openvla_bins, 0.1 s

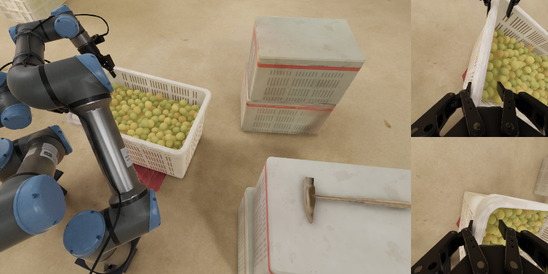R -454 -281 1161, 38 68 63, 92 -17 -36, 57. L -528 -111 1034, 40 19 90, 91 -17 -37, 57. Camera 1073, 0 -57 -82

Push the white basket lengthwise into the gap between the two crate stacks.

126 129 130 128 128 128 164 126 128 128 128 128 128 164
